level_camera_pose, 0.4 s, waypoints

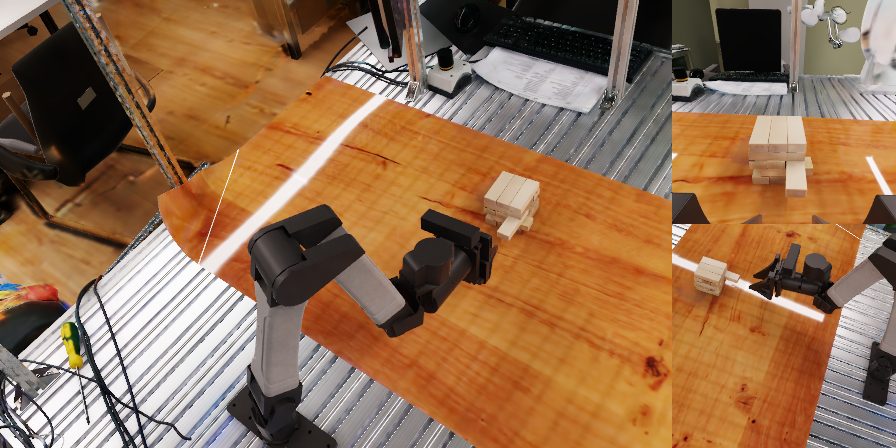R 77 940 731, 60 15 79, 80 -2 -60, 42. Camera 1002, -15 74 65, 98 19 0
R519735433560515579580498440042

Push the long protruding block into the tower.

R520740436559515579580501440042
